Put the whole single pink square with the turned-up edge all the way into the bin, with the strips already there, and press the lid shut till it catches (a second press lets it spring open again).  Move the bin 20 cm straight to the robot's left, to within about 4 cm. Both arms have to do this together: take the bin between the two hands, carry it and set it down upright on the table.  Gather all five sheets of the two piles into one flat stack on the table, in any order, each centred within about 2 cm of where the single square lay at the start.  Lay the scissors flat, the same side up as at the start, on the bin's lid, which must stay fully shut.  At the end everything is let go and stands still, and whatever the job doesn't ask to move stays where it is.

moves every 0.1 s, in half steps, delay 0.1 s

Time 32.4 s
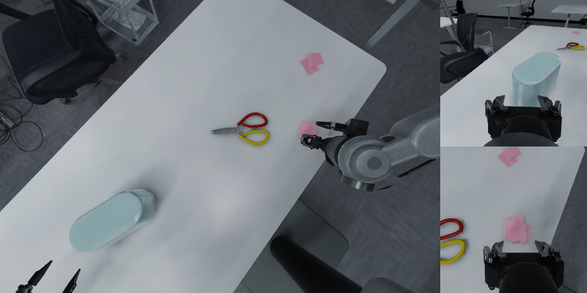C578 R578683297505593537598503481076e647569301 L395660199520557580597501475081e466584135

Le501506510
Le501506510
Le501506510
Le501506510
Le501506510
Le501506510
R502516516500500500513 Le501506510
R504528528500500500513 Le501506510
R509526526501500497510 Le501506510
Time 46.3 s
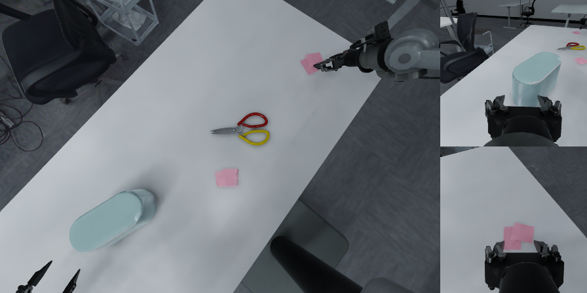C578 R590682369473585546589503546070e672564288 L395660198520557580597501475081e466584135

Le501508510
Le501506510
Le501506510
Le501506510
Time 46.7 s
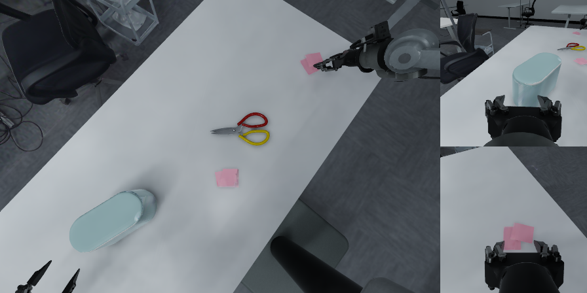C578 R590681369473585546589503546070e672564288 L395660199520557580597501475081e466584135

Le501508510
Le501508510
Le501506510
Le501506510
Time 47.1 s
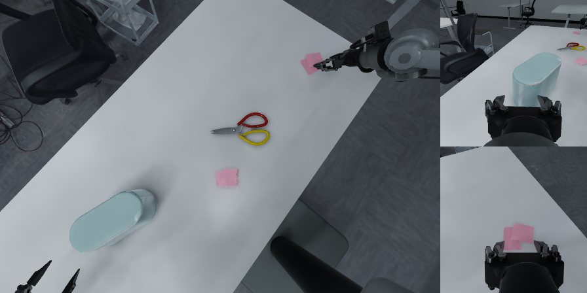C578 R590681369473585546589503546070e672564288 L395660199520557580597501475081e466584135

Le501506510
Le501506510
Le501508510
R495516517499500503519 Le501506510
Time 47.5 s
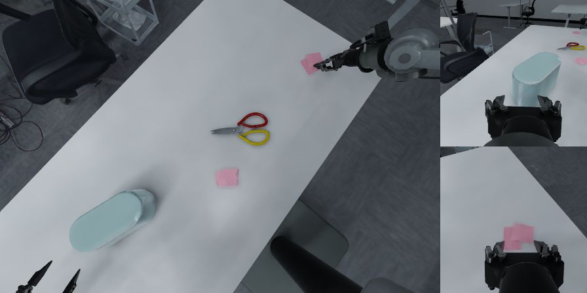C578 R590681369473585546589503546070e672564288 L395660199520557580597501475081e466584135

R489532529498500505519 Le501506510
R493528524499500503514 Le501506510
R495528517498500501500 Le501506510
R493528517497500503500 Le501506510
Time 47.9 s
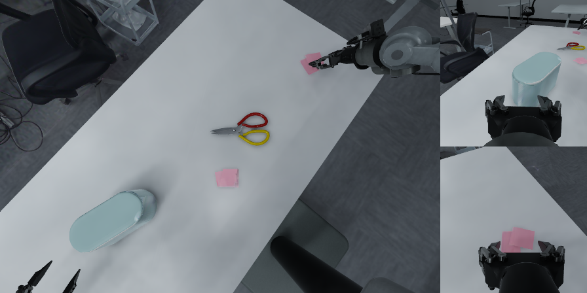C578 R588685374470584545589507546089e668566291 L395660198520557580597501475081e466584135

R493528517 Le501506510
R496522514498500501500 Le501506510
R496520506 Le501506510
R500520500 Le501506510
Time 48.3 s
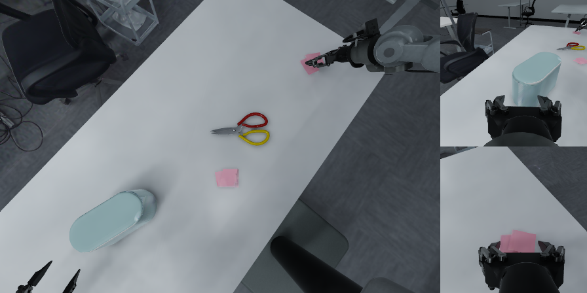C578 R587689378469584545589509545089e665567293 L395660198520557580597501475081e466584135

R501516496 Le501508510
R495510493 Le501508510
R491504493 Le501508510
R488504491 Le501506510
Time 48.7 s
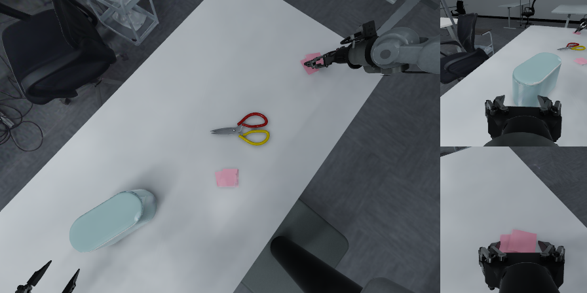C578 R587691377469584544589509545089e663568294 L395660199520557580597501475081e466584135

R491506493502500495500 Le501506510
R494508496506500487500 Le501508510
R493506492503498490500 Le501508510
R491504493 Le501506510
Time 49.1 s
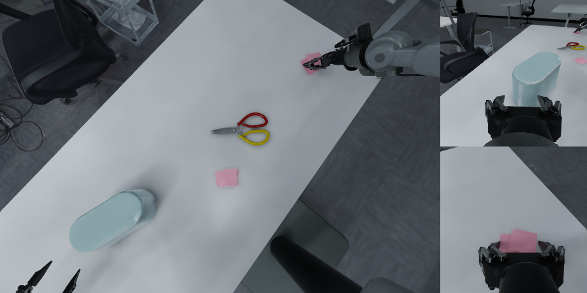C578 R585692377474584547589503545089e662568295 L395660199520557580597501475081e466584135

R499502496 Le501506510
Le501506510
Le501508510
Le501508510
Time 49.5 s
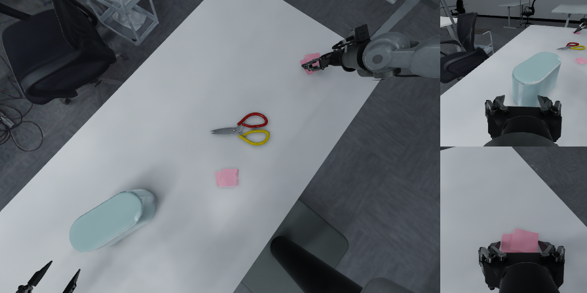C578 R585692377474584547589503545089e661568295 L395660198520557580597501475081e466584135

Le501506510
Le501506510
Le501508510
Le501508510
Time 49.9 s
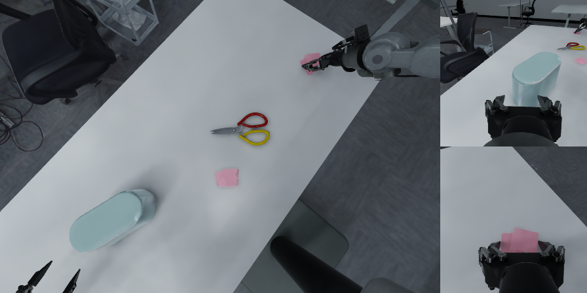C578 R586692376474585546589503545089e661568295 L395660198520557580597501475081e466584135

Le501506510
Le501506510
Le501508510
Le501508510
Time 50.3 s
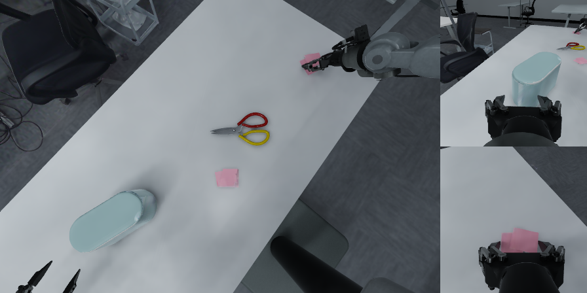C578 R585692376474585546589503545089e661568295 L395660198520557580597501475081e466584135

Le501506510
Le501506510
Le501508510
Le501508510
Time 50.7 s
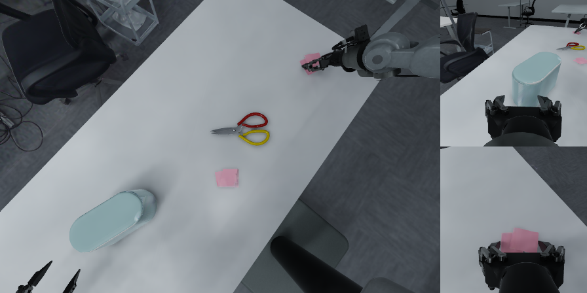C578 R585692376474585546589503545089e661568295 L395660198520557580597501475081e466584135

Le501506510
Le501506510
Le501508510
R500498500500500500494 Le501506510
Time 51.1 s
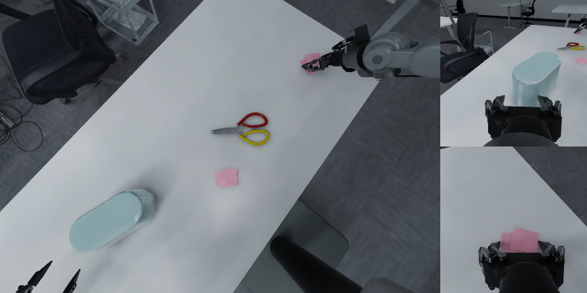C578 R585692376474585546589503545089e661568295 L395660198520557580597501475081e466584135

R501498497500500500494 Le501506510
R501496497500500500488 Le501506510
R502496499500500500488 Le501506510
R503496501500500500488 Le501506510
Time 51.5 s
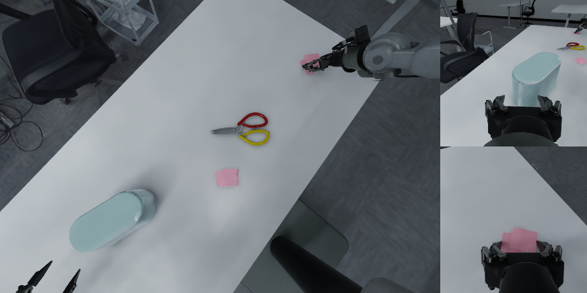C578 R585692376474585546589503546079e661568295 L395660198520557580597501475081e466584135

R501498502500500500488 Le501506510
R500498500500500500488 Le501508510
R500500500500500500488 Le501508510
R500500500500500500488 Le501508510
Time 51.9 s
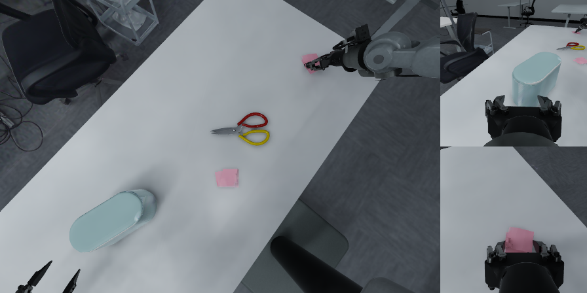C578 R586692376474585546589502546064e662568295 L395660199520557580597501475081e466584135

R500500500500500500488 Le501508510
R500500500500500500488 Le501508510
R500500500500500500488 Le501506510
R499502498500500500493 Le501506510
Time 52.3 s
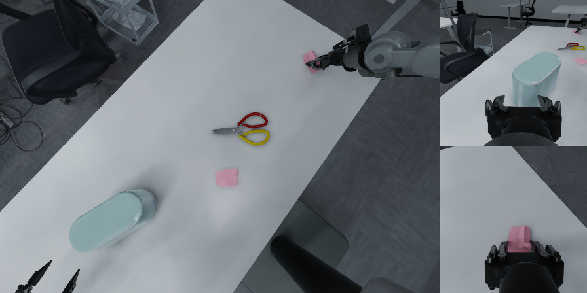C578 R586691376474585546589502546050e662568295 L395660199520557580597501475081e466584135

R499502498 Le501508510
R502500499 Le501508510
R502500499 Le501508510
R499502498500500500506 Le501506510
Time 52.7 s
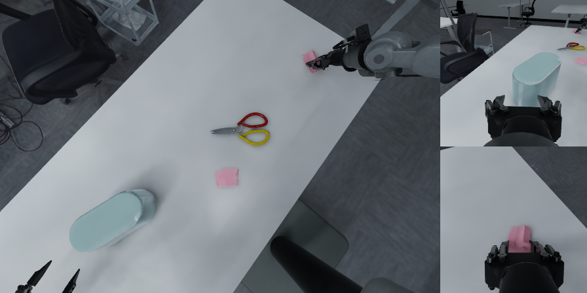C578 R586691376474585547589502546049e662568295 L395660199520557580597501475081e466584135

Le501506510
Le501508510
Le501508510
Le501508510
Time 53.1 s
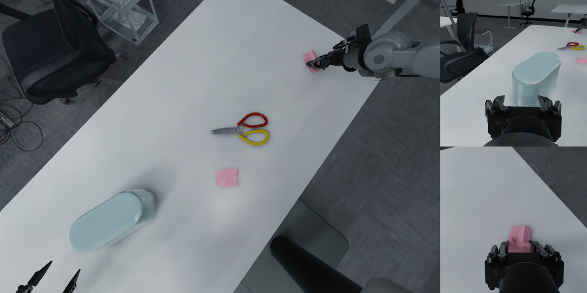C578 R586691376474584547589502546049e662568295 L395660199520557580597501475081e466584135

Le501506510
Le501506510
Le501508510
Le501508510
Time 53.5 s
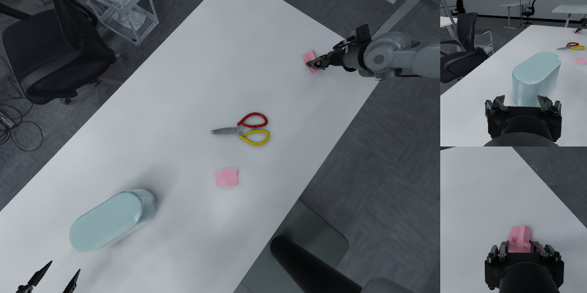C578 R586691376474584547589502546049e662568295 L395660198520557580597501475081e466584135

Le501508510
Le501506510
R500490500 Le501508510
R500480500 Le501508510
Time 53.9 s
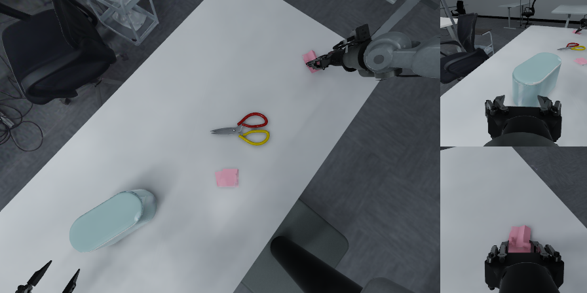C578 R586691376474585546589502546049e663567294 L395660198520557580597501475081e466584135

R501446502 Le501508510
R499414509 Le501508510
R495396517 Le501508510
R496396514 Le501508510
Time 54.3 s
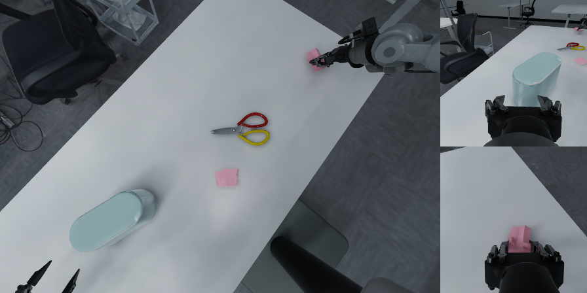C578 R586683374475586545589502546049e666566292 L395660199520557580597501475081e466584135

R498432513 Le501506510
R498466513 Le501506510
R501490508 Le501506510
R501492508 Le501508510
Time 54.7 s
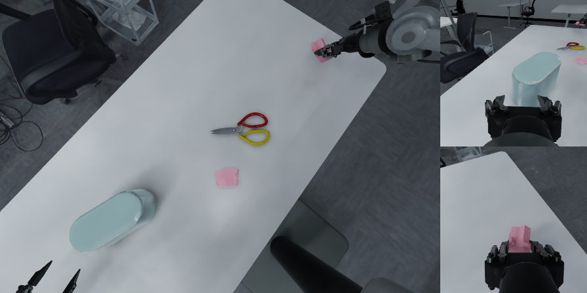C578 R586672375474585546589503546049e670564289 L395660198520557580597501475081e466584135

R500494506 Le501508510
R499496504 Le501506510
R501496504 Le501506510
R501498502 Le501506510
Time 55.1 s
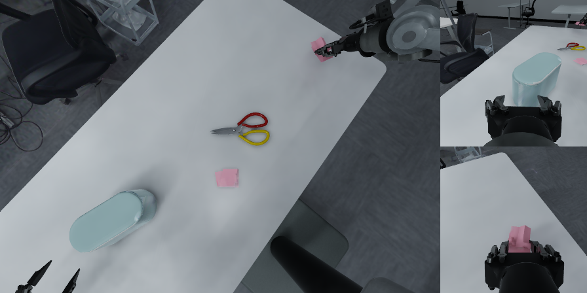C578 R586672375474585546589503546049e670564289 L395660198520557580597501475081e466584135

Le501508510
Le501508510
Le501508510
Le501506510
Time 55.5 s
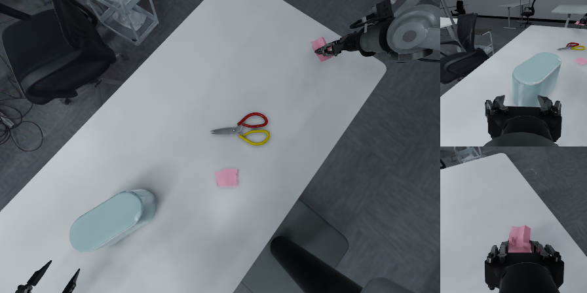C578 R586672376474585546589503546049e671564289 L395660199520557580597501475081e466584135

Le501506510
Le501508510
Le501508510
Le501508510
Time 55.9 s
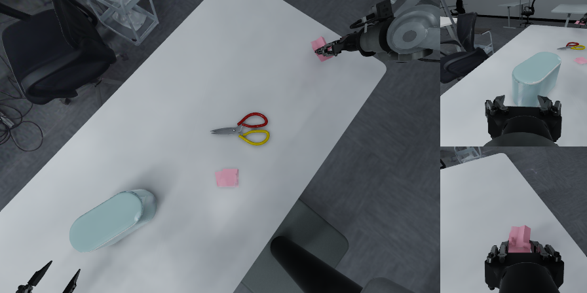C578 R586672376474585546589503546049e671564289 L395660199520557580597501475081e466584135

Le501506510
Le501506510
Le501508510
Le501508510
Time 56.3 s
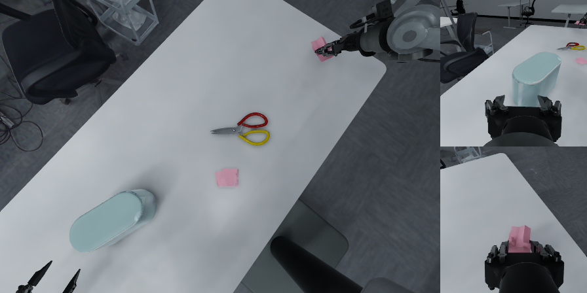C578 R586672376474585546589503546049e671564289 L395660199520557580597501475081e466584135

Le501506510
Le501506510
R469506483500494500500e490502508 Le501506510
R390522435499474498500e459508527 Le501506510
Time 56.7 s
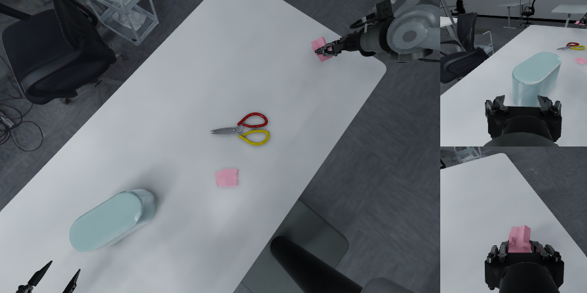C578 R585672375474584547589502546049e668565291 L395660198520557580597501475081e466584135

R288540356497448497500e416514551 Le501506510
R335530382497460499500e433510538 Le501506510
R309530332497448499500e412512544 Le501508510
R274534251499428498500e374514551 Le501508510
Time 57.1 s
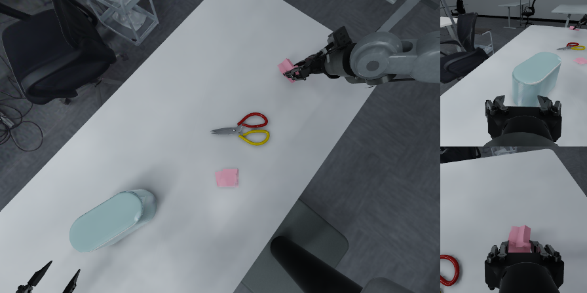C578 R555677355464585538574501567049e657566297 L395660198520557580597501475081e466584135

R317526287496442499500e397512538 Le501508510
R346518262497438499500e388510531 Le501508510
R359514215500428500500e365510526 Le501508510
R395510261494444502500e396506518 Le501506510
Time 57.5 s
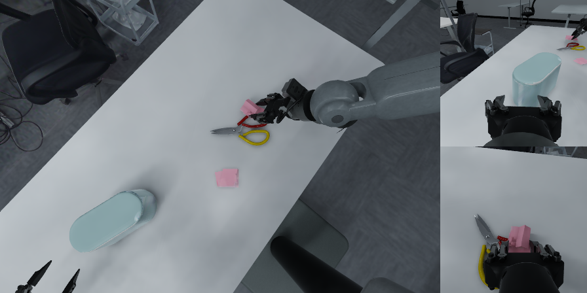C578 R521681310452585520540501592049e638568303 L395660199520557580597501475081e466584135

R436502289497452503500e405504508 Le501506510
R457500301501452502500e408502503 Le501508510
R470498311496456501500e417502500 Le501508510
R490498417498480501500e461500499 Le501508510
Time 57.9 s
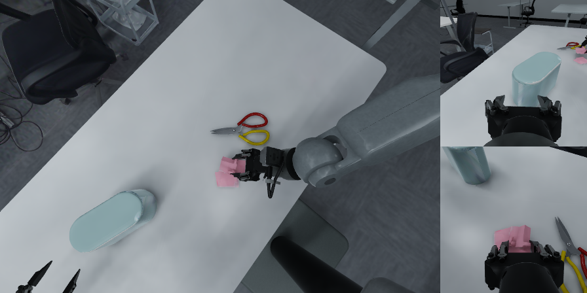C578 R508681265447585500505503600049e619569305 L395660199520557580597501475081e466584135

R500502483 Le501506510
Le501506510
Le501508510
Le501508510
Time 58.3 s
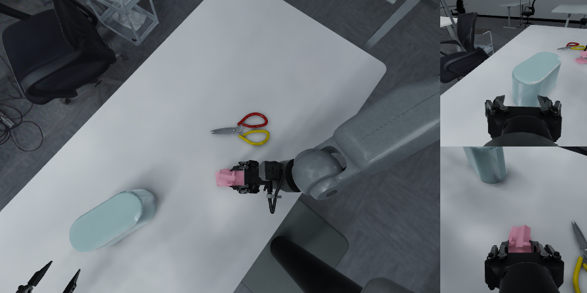C578 R507681259446584497500503600049e615569305 L395660198520557580597501475081e466584135

Le501508510
Le501506510
Le501506510
Le501508510
